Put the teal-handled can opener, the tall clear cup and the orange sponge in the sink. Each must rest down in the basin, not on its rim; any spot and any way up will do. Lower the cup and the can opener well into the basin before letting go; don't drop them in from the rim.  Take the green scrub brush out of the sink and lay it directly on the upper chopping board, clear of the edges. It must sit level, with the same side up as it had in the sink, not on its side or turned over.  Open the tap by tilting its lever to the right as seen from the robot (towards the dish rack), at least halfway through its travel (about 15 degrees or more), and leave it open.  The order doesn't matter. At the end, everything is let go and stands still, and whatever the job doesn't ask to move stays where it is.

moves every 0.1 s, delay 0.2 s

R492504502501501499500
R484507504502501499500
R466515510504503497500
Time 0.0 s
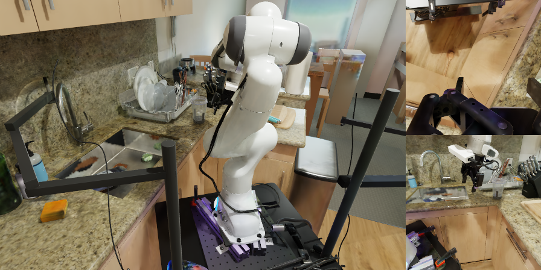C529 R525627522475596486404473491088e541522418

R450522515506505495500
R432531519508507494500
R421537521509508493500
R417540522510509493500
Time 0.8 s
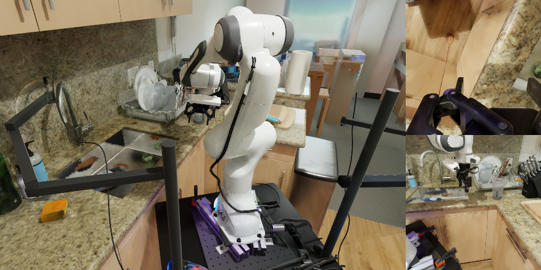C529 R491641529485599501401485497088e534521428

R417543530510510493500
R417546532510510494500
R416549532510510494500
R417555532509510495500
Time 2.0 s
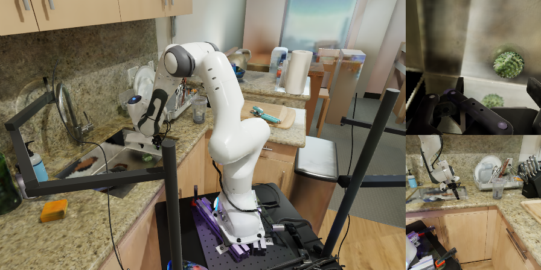C529 R425690544507595530402501521088e490548473

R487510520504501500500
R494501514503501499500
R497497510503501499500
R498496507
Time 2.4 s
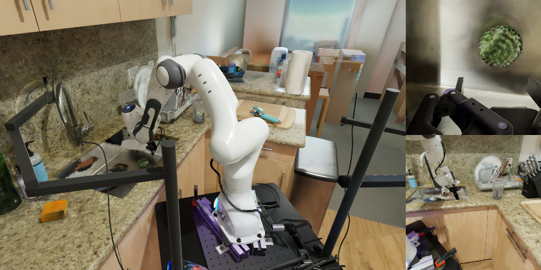C529 R419697548507595531402500522088e484557477

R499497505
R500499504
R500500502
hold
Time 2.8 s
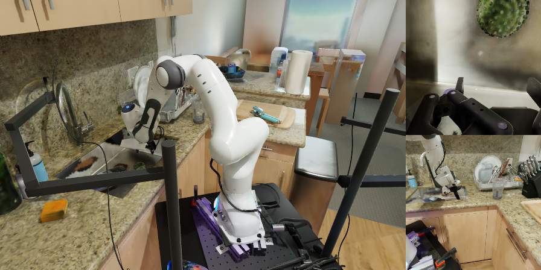C529 R419696550507594533403500522088e483557477

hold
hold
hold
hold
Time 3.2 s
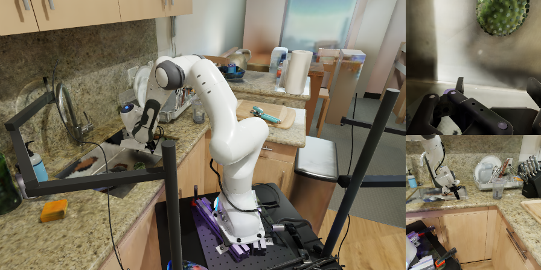C529 R419696550508594533403500523088e483557476

hold
R498492493498505501500
R495485487497511501500
R491475475494521502500
R487467463492528504500
R485469456491532505500
R486475453491534506500
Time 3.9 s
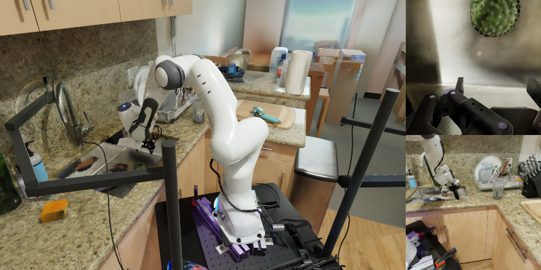C529 R417692547512595529408500538088e483556475

R490495455491534506500
R492513457491535507500
R496533468493527506500
R499548478494518504500
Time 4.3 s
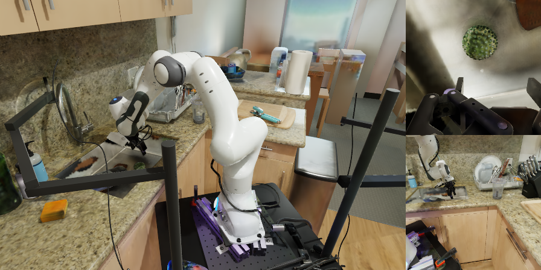C529 R413688535515597518426499567088e482554472

R501552487495510503500
R499552495497506504500
R496540500498504504500
R495528502499502504500
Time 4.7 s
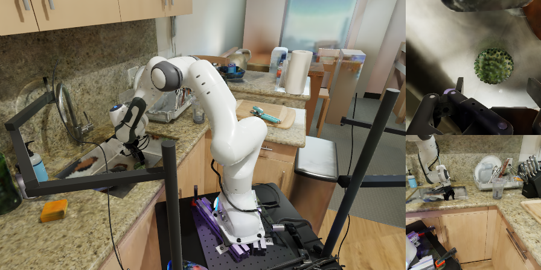C529 R414700529517598513436501577088e479558473

R493515501499502504500
R492506501499501504500
R492501500499501504500
R493500499499501504500
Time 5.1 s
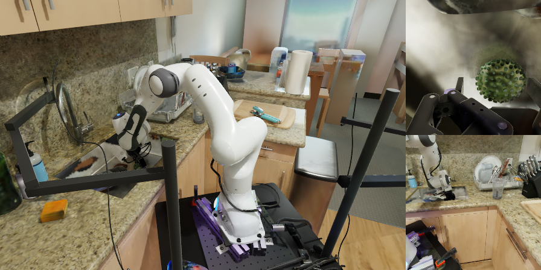C529 R415709530517598512437501578088e476564475

R494500498499501503500
R494500498499501503500
R496501498499501503460
R498501499499500502460
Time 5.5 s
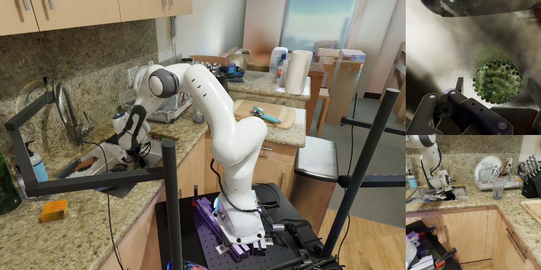C529 R414709530515598511438501578088e476564475

R500501499499499501460
R501501499499499500460
R501500499500499500460
R502501499500499500460
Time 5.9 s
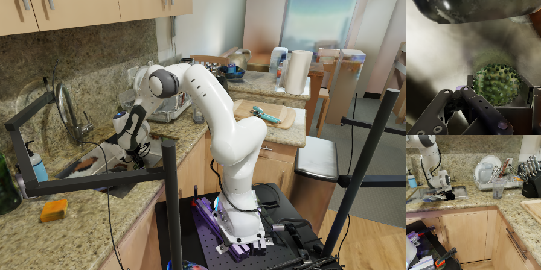C529 R413708530513598511438500579060e476564475

R502501499500499500460
R502501498500500500460
R502493498
R501485497
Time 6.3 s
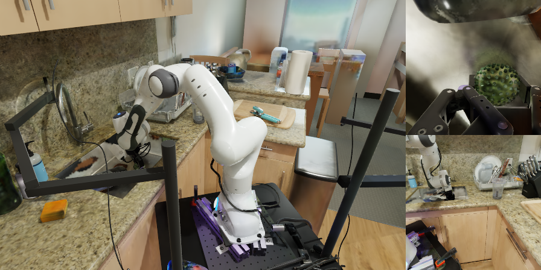C529 R413709530513599511438500578060e476564475

R500467496
R499449496
R500435494
R502428492
R505438490
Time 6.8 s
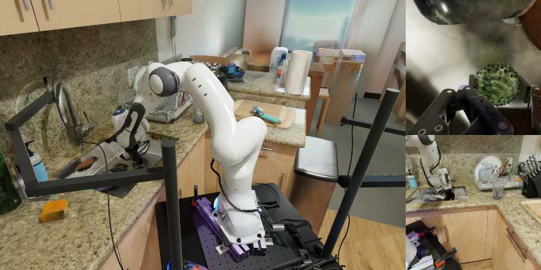C529 R410701531511599512438498578060e478560473

R507450489498500497490
R508469489498500497490
R508482491498500497490
R507490492
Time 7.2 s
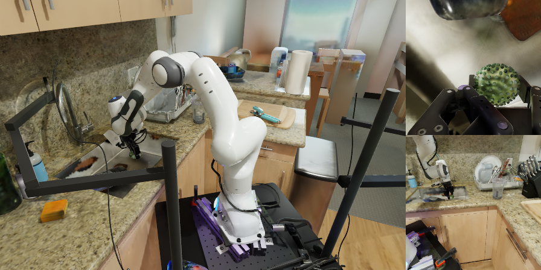C529 R410687530512599512438498578060e481553469

R507493493
R506492493
R505491494
R504491495
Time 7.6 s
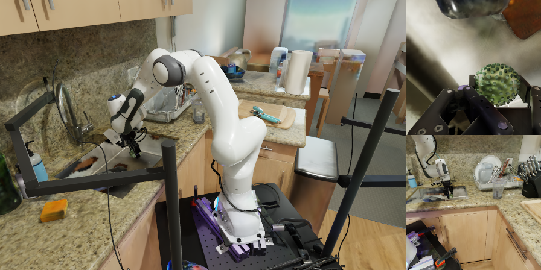C529 R411686530513598512437499578060e482551468

R503492496
R502495498
R502498500
hold
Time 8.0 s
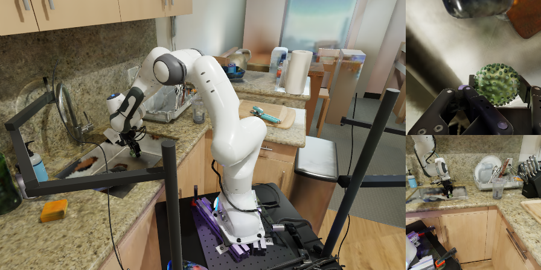C529 R411684528514598511437500578060e483550468

R501502501
R500502501
R498502501
R498501501
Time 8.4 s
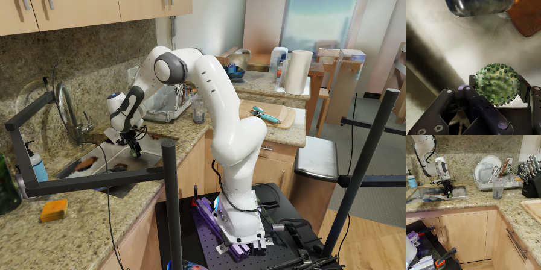C529 R412683528514598511438501578060e483550468

R498501501
R498501501
R498501501
R498501501
R498501501
R498501501
R498501501
R498501501
R498501501
R498501501
R505497504500498501490
R512494507500496501490
R530484514500492501490
R547474519500489501490
R568461524501485501490
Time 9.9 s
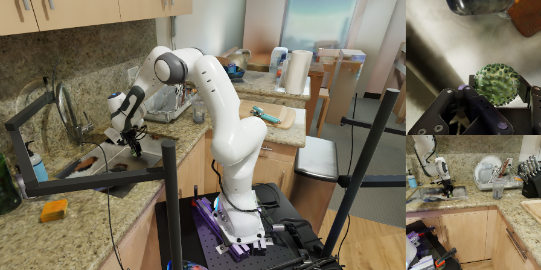C529 R413683529514598511436501577060e485549468

R582451526501482501490
R591448527502479500490
R595448525502478500490
R597455524502478500490
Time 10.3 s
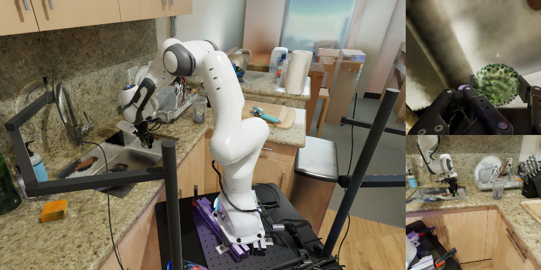C529 R431673541511599512424500564060e496540468

R596461524502478501490
R596469525502478501490
R594475526502478502490
R593480527502478502490
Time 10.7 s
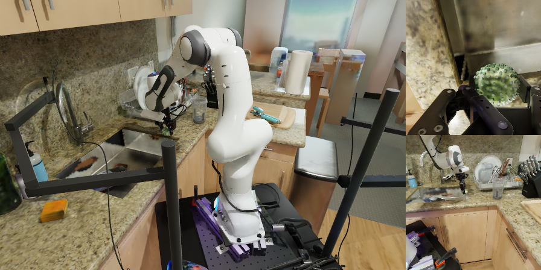C529 R455662551508598515412500548060e509532464

R591483529502478502490
R590485530503479502490
R588486532503479502490
R587486534503479501490
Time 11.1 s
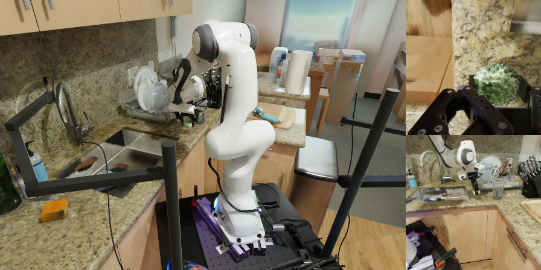C529 R487656565502598518403497525060e521528461

R586486536503478501490
R583486543502479500490
R580486550502480500490
R576491558500481499490
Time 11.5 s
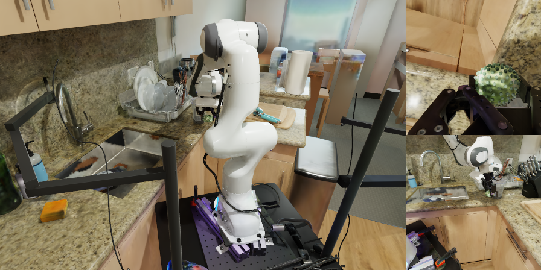C529 R511653574497598520400496507060e527528463

R573495564499482499490
R570499571498483499490
R568502576497484499490
R567504580497485498490
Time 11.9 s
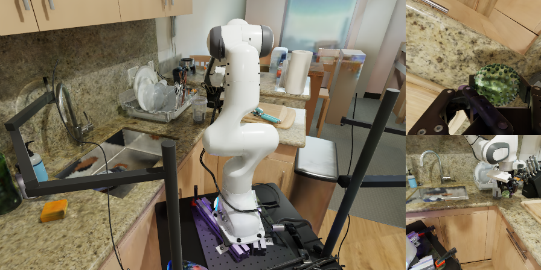C529 R538647592494597522401497486060e533533472

R566505583497485498490
R564507584497486498490
R559509581497487499490
R542509564498490499490
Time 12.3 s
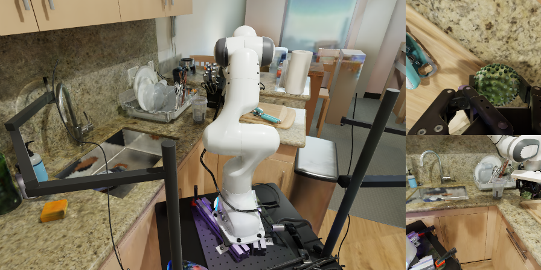C529 R559646612494598519404499471060e540546488

R534506560500492499490
R528501554501493499490
R519508541500495499490
R515516531500497499490
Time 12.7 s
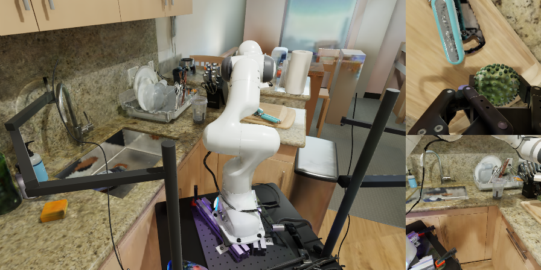C529 R571649627493599516407499463060e546565501

R509526521
R504531514
R502528509
R501523507
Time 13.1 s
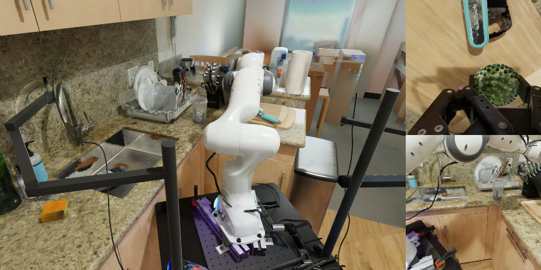C529 R574655634493599516408500461060e549579507

R502513506
R502505505
R502501504
R502499503
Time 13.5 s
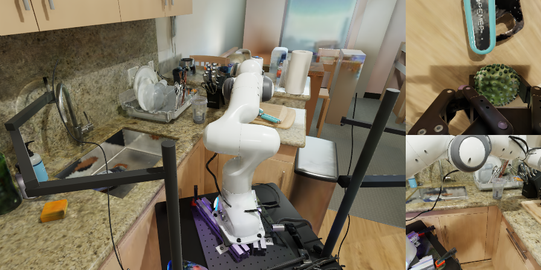C529 R573661635493599515408499461060e550585508

R502499503
R502500502
R502501501
R501502500
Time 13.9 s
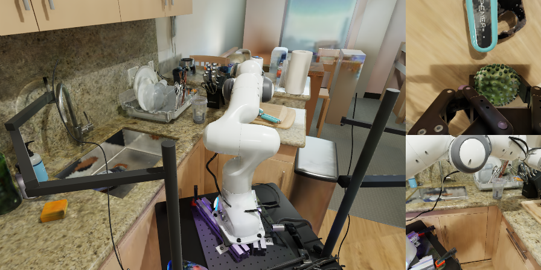C529 R574660636493598516408500461060e550585508

hold
hold
hold
hold
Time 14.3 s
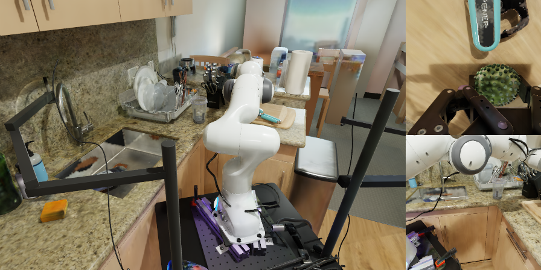C529 R574661636493598516408500460060e550586508

hold
hold
hold
R500499499500500500519
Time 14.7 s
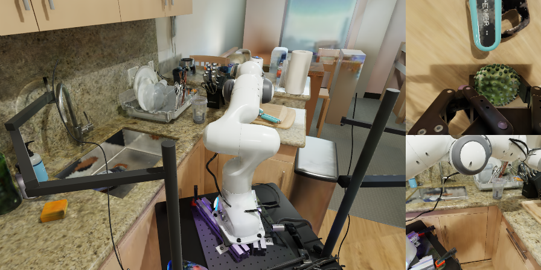C529 R574661636493599516408500460060e550587508

R500499499500500500519
R500489499500500500519
R501479498500500500512
R504461492499498500500
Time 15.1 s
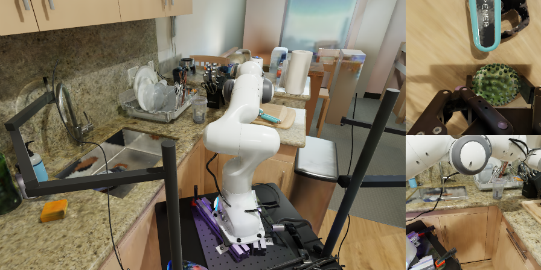C529 R574661636493599516408500460077e550586508

R507447486498497500500
R519440469495490499500
R528439454493484497500
R541456436491478496500
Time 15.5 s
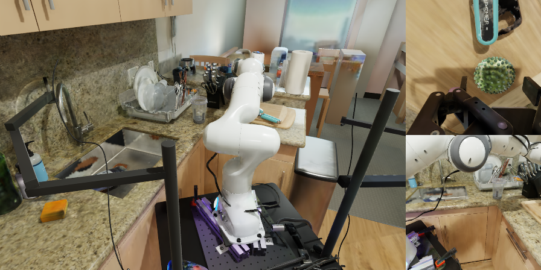C529 R576649634494599515409501457079e551581507

R547475422489474495500
R546502417489475495500
R541521417490478496500
R528530432494485497500
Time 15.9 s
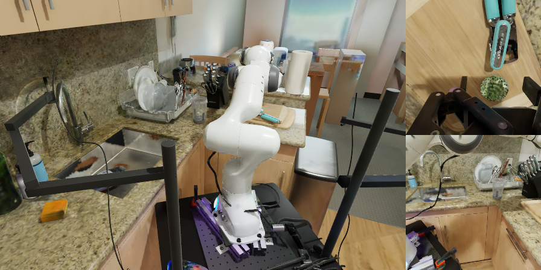C529 R590638621497600507420502441079e554570502

R518532447497490498500
R507521464499495499500
R501510477500497499500
R499501486
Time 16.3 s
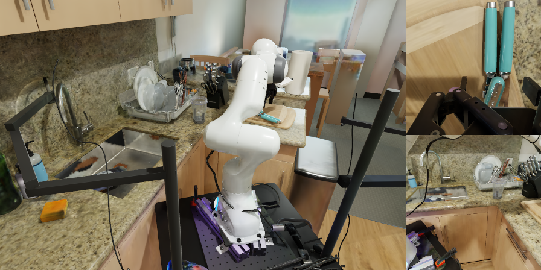C529 R600647604499600499430498429079e556559495

R500497490
R500496492
R501497493
R500499492
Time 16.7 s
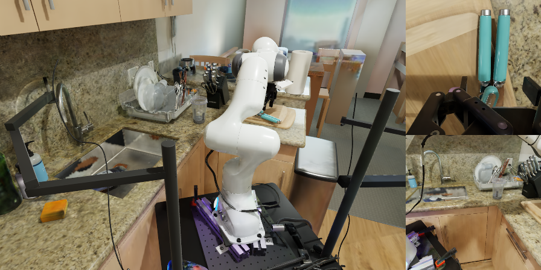C529 R600648602499600498431498428079e556556494

R499503492
R499506494
R499507497
R499505500
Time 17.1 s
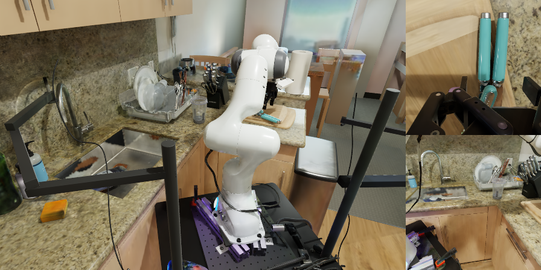C529 R600646601500600500431500427079e555554492

R500502501
R500500503
R500499503
R500499503
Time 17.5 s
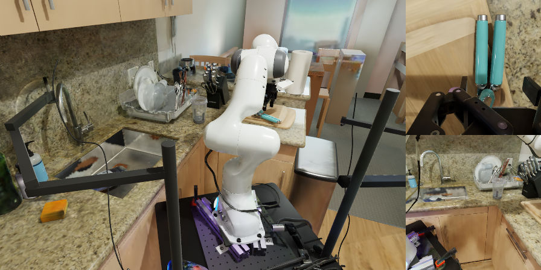C529 R600647600500600499431500427079e554553492

R500499503
R500499503
R500499503
R500500503
R500500502
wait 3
R500502500
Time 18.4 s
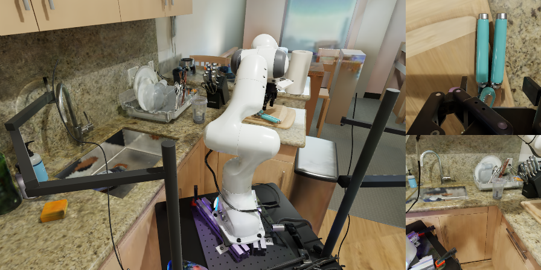C529 R600647600500600500431500428079e554554492

R500502500
R497512503
R494523506
R494534506
R496542507
R498537505
R499530503
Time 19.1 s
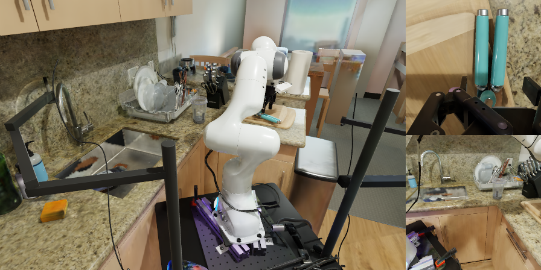C529 R599653600500600499431499427079e554555493

R499516502
R499506502
R499500502
R499498502
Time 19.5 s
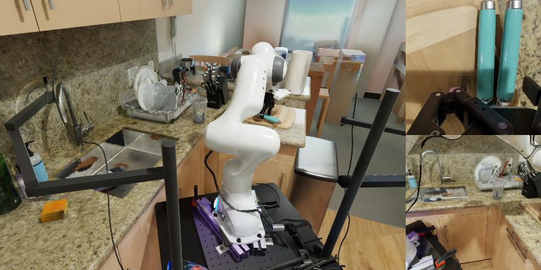C529 R599662601500600498432499427079e555559496

R498498501
R498498501
R498498500501501500460
R498499499501501500460
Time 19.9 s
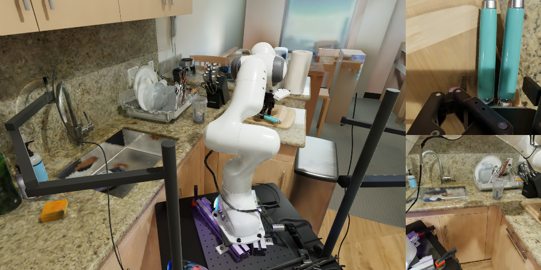C529 R599662602500600499431499427079e555560496

R498499499500501500460
R498499498500501500460
R497500497500501500460
R498500497500501500460
